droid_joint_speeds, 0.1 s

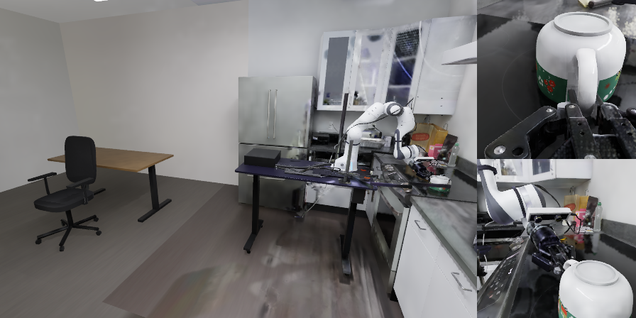R joints 1 36 1 -126 -102 116 -20, 557 -181 34, 34 -87 -37, -93 -37 0, 18. Camera -268 -2271 687, -32 91 -27, 94 33 0

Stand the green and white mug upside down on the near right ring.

[0.00, 0.00, 0.00, 0.00, 0.00, 0.00, 0.00, 1.00]
